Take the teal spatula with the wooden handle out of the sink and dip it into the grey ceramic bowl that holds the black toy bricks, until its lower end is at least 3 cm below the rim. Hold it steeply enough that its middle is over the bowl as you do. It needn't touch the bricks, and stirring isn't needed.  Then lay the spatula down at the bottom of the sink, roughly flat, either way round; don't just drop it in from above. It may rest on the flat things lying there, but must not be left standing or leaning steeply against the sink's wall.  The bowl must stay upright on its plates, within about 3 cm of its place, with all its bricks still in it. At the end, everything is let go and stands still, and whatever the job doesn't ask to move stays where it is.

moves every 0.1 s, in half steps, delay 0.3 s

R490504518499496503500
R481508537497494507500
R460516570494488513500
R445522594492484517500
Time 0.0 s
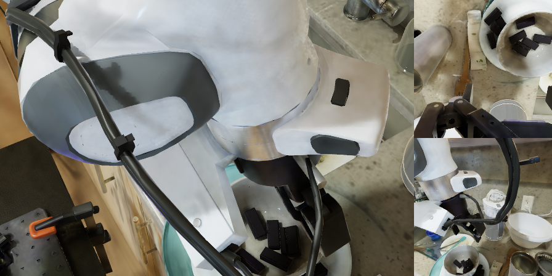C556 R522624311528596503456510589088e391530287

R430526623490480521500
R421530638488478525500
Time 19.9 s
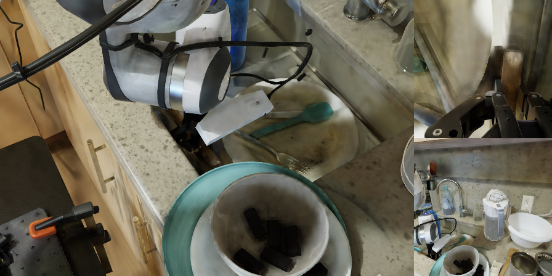C556 R496722394500600491418495443021e469561344

R499496496
R499496496
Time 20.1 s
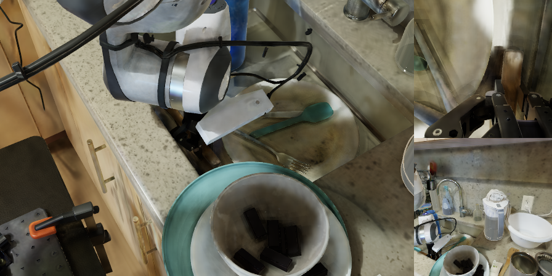C556 R496722394500600491418495443021e469561344

R499496496
R499496496
R499496496
R499496496499500498517
R499496496499500498517
R499496496499500498517
R499496496500500500508
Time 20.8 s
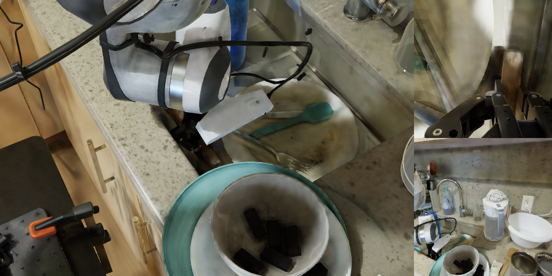C556 R496722394500600491418495443021e469561344

R499496496
R499498496
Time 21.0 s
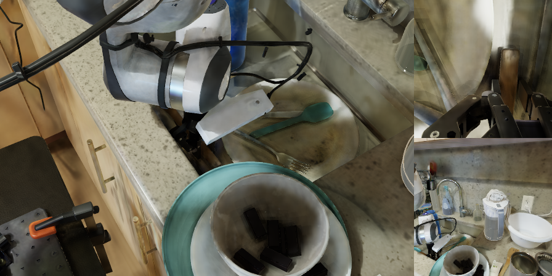C556 R497722394500600491418495443033e469561344

hold
hold
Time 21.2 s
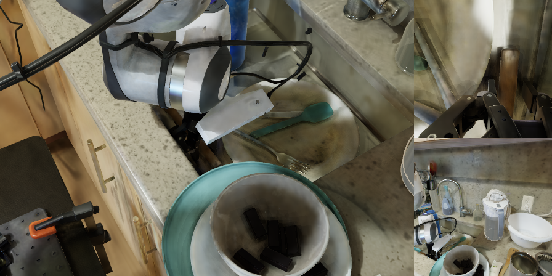C556 R497722394500600491418495443038e469561344

hold
hold
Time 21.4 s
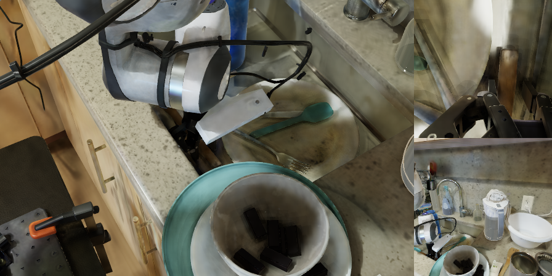C556 R496722394500600491418495443037e469561344

hold
R501482502
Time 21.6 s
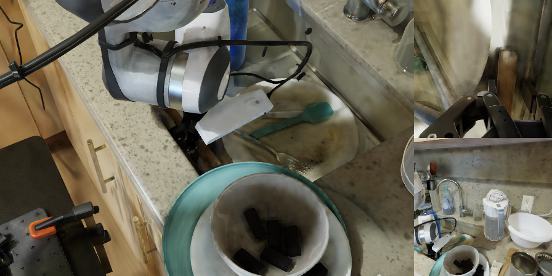C556 R496721393500600491418495443037e469561343

R503464501
R504426502503500501500
R503396501
R502362496503500501511
R502338492503500501511
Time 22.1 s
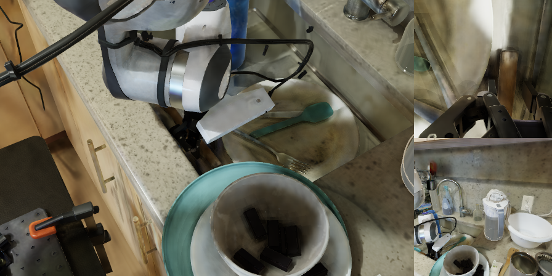C556 R497720394501600492418496443037e468559342

R499324488503498501530
R497320485503498501522
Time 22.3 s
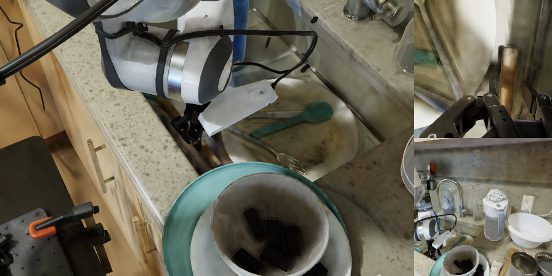C556 R498711395501600494418497443040e466553338

R496322483503498501539
R496324483503498501530
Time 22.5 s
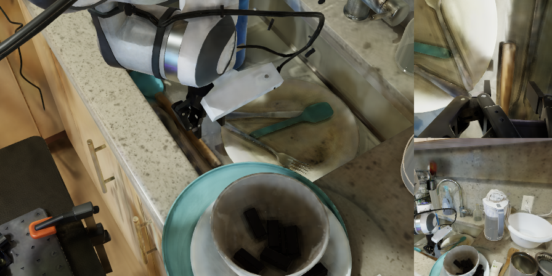C556 R500699396501600496418498444049e461546333

R496342486501498502522
R497358488501498502513
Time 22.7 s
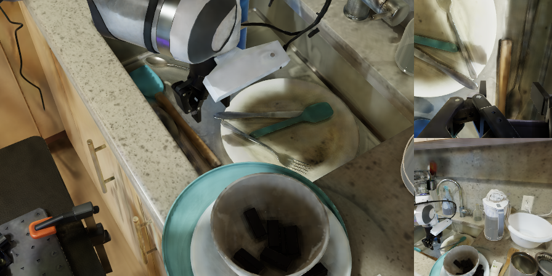C556 R500689396501600497418499443062e457541328

R494390492
R494416494
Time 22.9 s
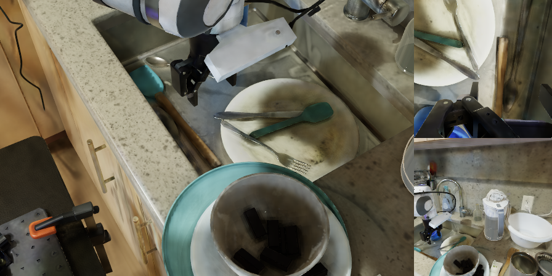C556 R501677395500600499418500443079e449535324

R493452497
R494476499
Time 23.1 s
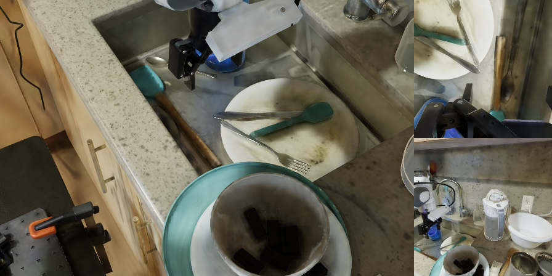C556 R501664394501600499418500443088e440530320

R494490502
R495496503
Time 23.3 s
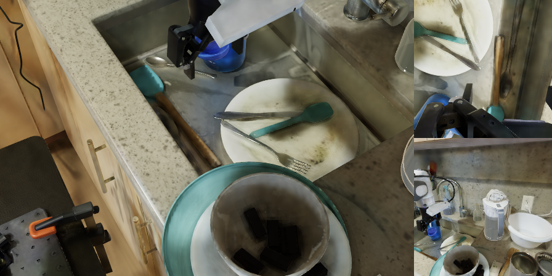C556 R501659394501600499418501443088e436529319

R496494505
R497492507
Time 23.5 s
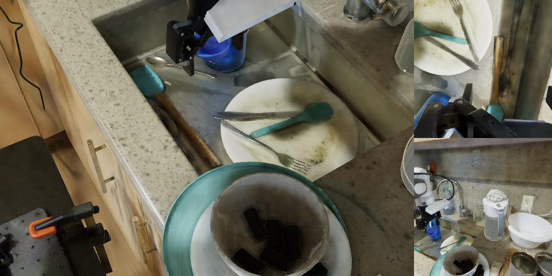C556 R501659393501600499418501443088e435529318

R497492507
R502492506
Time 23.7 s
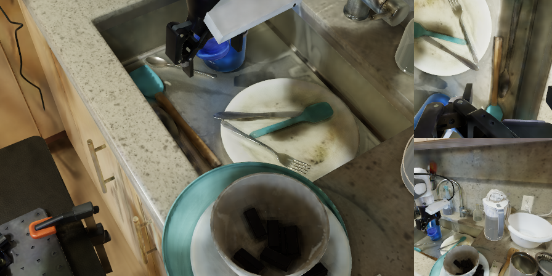C556 R500659393501600499418500443088e435529318

R503492505
R503494505
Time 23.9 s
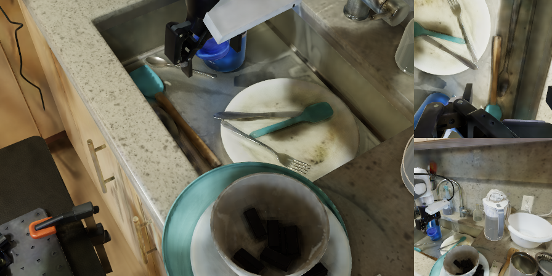C556 R500659393500600499418499443088e435529318

R502498503
hold
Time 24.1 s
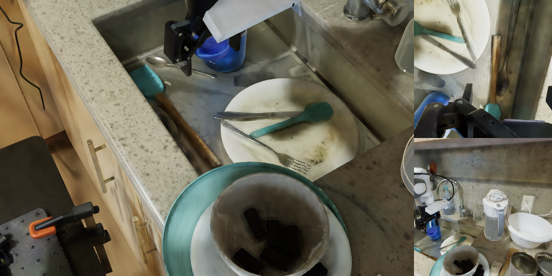C556 R500659393500600499418499443088e435528318

hold
hold
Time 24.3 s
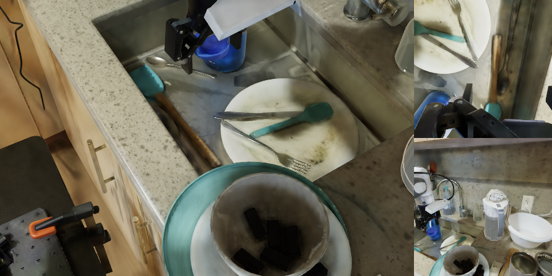C556 R500658394500600499418499443088e435528318

hold
hold
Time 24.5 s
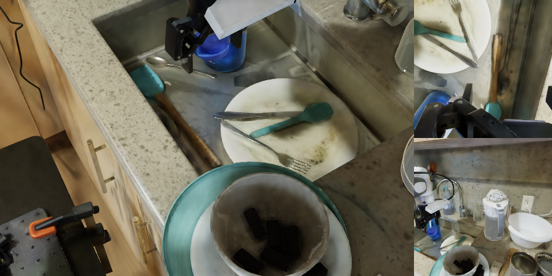C556 R500658394500600499418499443088e435528318

hold
hold
